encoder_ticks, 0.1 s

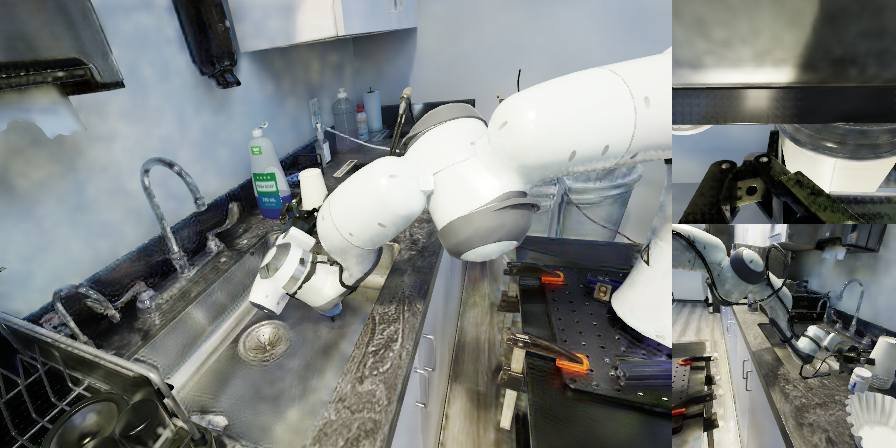R joints 25 93 -40 -52 -61 88 132, 700 -210 76, -1 -94 35, 100 0 1, 79. Camera 286 526 430, 39 -79 -47, -92 -37 -14
2331,3111,1595,1454,1359,3046,3548,79

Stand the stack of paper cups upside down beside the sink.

2330,3110,1595,1454,1359,3049,3543,87
